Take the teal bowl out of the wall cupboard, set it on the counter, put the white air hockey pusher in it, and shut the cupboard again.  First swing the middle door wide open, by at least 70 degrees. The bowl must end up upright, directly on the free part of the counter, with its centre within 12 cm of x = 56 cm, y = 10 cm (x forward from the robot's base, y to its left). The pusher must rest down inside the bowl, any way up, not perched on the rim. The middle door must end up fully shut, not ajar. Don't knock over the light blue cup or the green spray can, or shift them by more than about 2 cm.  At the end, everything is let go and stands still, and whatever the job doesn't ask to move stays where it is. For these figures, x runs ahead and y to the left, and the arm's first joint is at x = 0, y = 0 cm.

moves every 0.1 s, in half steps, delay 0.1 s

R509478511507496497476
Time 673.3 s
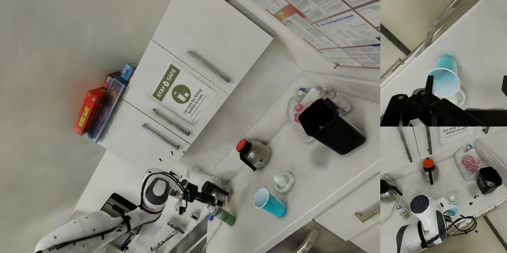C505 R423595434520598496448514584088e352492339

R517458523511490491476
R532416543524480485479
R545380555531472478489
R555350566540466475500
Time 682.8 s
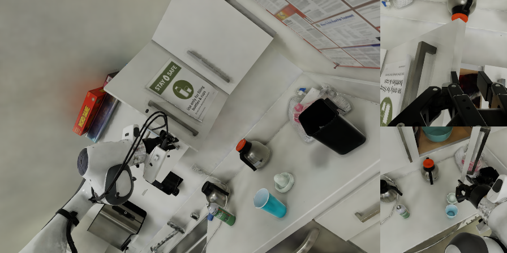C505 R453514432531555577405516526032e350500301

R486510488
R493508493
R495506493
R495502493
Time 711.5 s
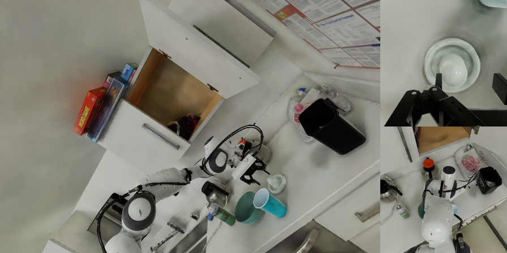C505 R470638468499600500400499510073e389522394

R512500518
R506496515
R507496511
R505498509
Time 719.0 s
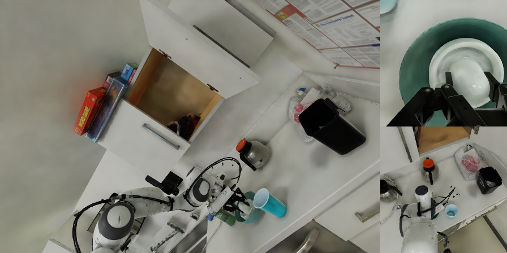C505 R423644469500600498400500508045e374509386

R507542519506502503490
R507522521506502503490
R507510521506500503490
R505504519505500505490
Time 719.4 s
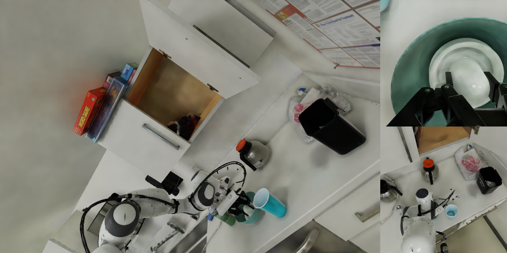C505 R423650469501600498400501509045e375512390

R505504519505500505490
R505504519505500505490
R506504517
R506504515
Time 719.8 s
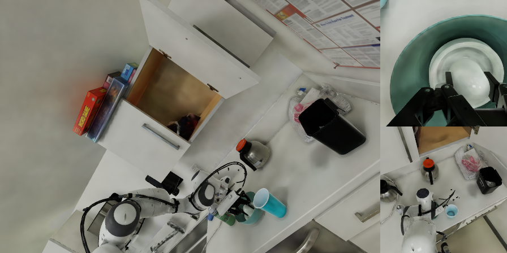C505 R423650470500600500400500510045e375512390

R505506511
R503506507
R499504504
hold
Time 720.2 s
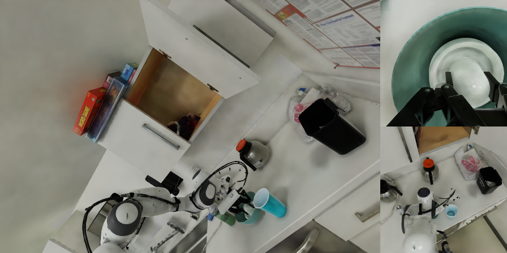C505 R424650471499600501400499509045e376512390

hold
hold
hold
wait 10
R501498496498502500520
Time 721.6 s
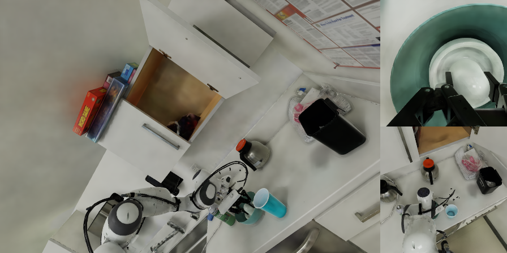C505 R424651472499600501400499509045e376513391

R501498496498502500520
R501498496498502500520
R498498498498500500513
R498500498498500500505
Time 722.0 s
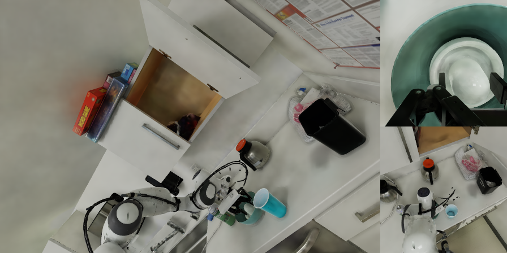C505 R424651472499600501400499509063e376513391

hold
R499500496
hold
hold
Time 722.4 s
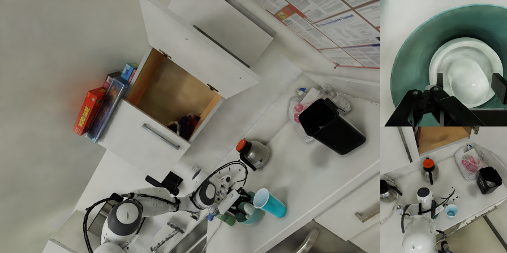C505 R424650471499600501400499509066e376513391

hold
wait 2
R500474500502502498500
R502450500
R500404500506500499500
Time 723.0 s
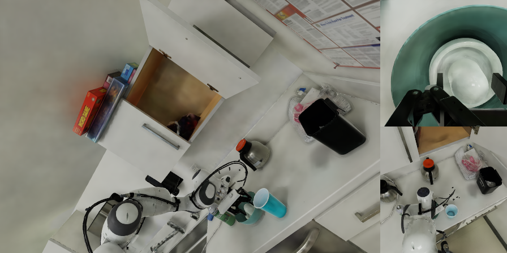C505 R424649472499600501400499509066e375512390

R500368498508500497500
R506338489510502497500
R509324477513502496500
R538340447519504495522
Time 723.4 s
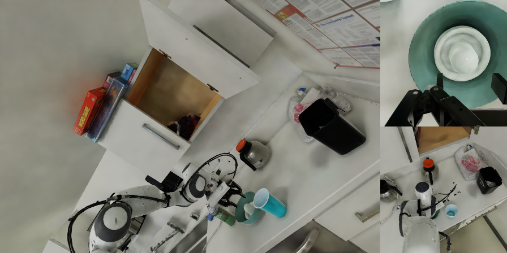C505 R426631474500600505401500510066e374505381

R564362420525506493522
R588390395529506492519
R603408385532504490509
R611414386536504489500
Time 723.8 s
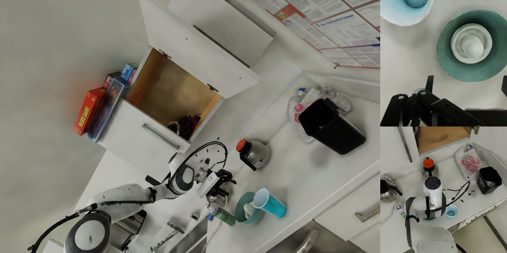C505 R436609465503599516401501516088e372497364

R608416390538504487500
R606414396540504488500
R605412400540504488500
R607412402540504488500
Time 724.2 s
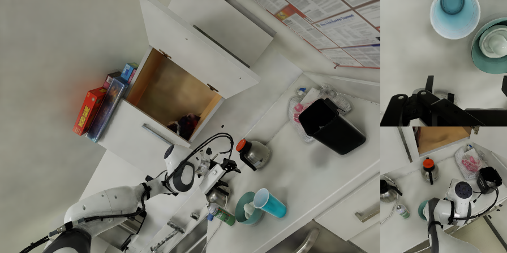C505 R455595448509595531402502521088e372493347

R608410404540504486500
R612410405541504484500
R614410405541506484500e488500444
R616410405539506483500e492502456
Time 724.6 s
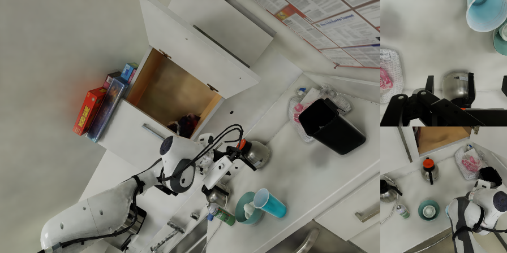C505 R471582432514587548403501526088e371492334

R622408406537506483500
R626406407535506483500
R628404407535506483500
R630402407533506482500
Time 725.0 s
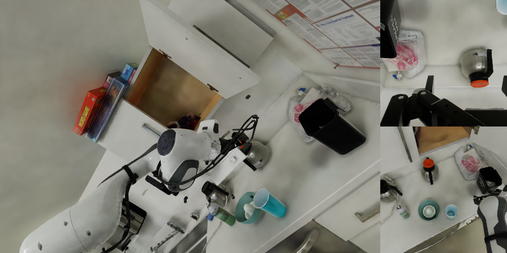C505 R488568417521575563405500532088e370493327

R630400409533506482500
R634400412531506482500
R639402415529508482500
R652406429525508483500
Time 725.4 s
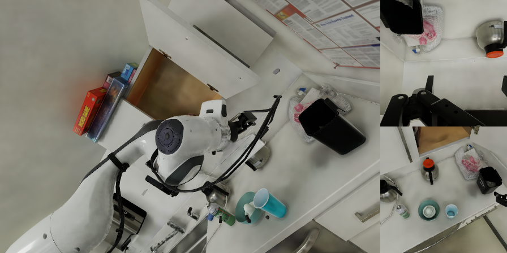C505 R505553401527559576407497536088e373493326

R661406444519508482500
R674412482506506483500
R685424518492506485500
R669458562481504489500
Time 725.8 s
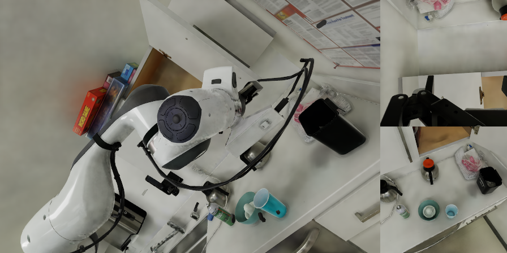C505 R522534390532541585408493538088e382495340

R649494590478502495500
R608520604482502499500
R573522601488504500500
R545518581492504499500
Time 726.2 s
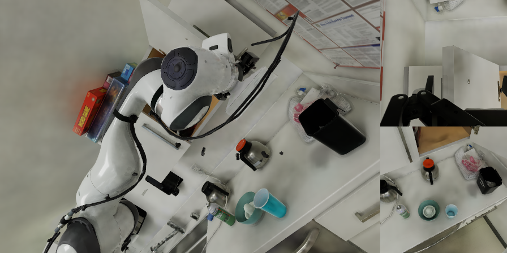C505 R537528404533545583407498538088e395503359

R529506565496506497500
R529502534499508496500
R528502514499508496500
R525504508501506496500
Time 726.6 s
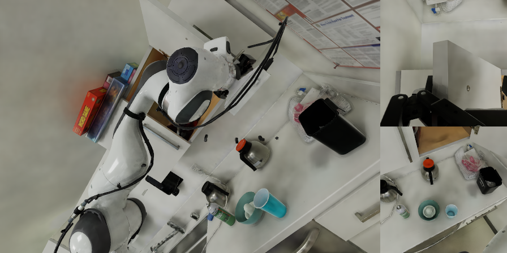C505 R538529413532547582407499537088e397505364

R525504508501506496500
R525504508501506496500
R525504506501506496500
R523504505500506498500
R522506499
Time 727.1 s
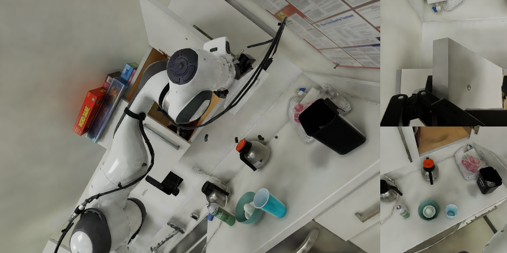C505 R539529415533547582407499538088e398506364

R517506494
R513504492
R507500491
R503498494
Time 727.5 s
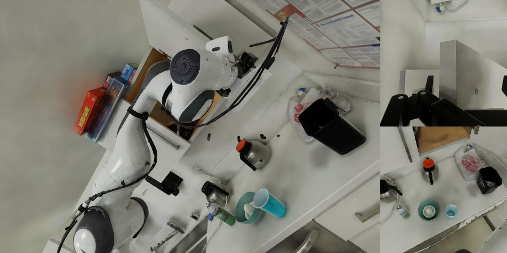C505 R542530415535547581408500540088e399507365

hold
R496498501
R495500503
R495500503
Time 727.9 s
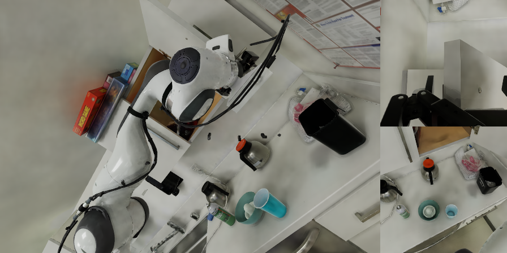C505 R542530414535547581408500540088e399507365

R496500501
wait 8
R472500496
R449500491
R421500487
R400502480
